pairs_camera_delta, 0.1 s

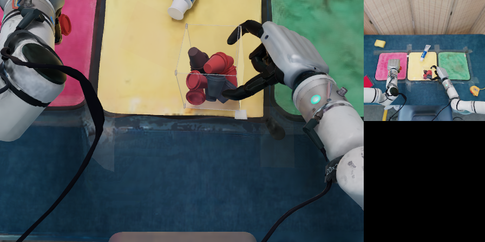R 75 -76 863, -84 13 53, 12 -90 42, 82, tips -13 81 140, -19 148 150, -26 80 94, -40 82 78, -56 82 70. L -177 -134 833, 22 40 89, -8 -90 42, 24, tips 11 97 120, 31 118 144, 28 79 83, 42 83 73, 66 79 80. Camera 851, 0 -43 -90

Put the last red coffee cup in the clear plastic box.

R: rotation rx=+0.0 ry=+0.0 rz=-0.1 grip=-16 thumb thumb_x=+0 thumb_y=+0 thumb_z=+0 index index_x=+0 index_y=+0 index_z=+0 | L: position x=+25 y=-18 z=-43 rotation rx=+0.6 ry=+0.6 rz=+2.4 grip=-24 middle middle_x=+0 middle_y=+0 middle_z=+0 ring ring_x=+0 ring_y=+0 ring_z=+0
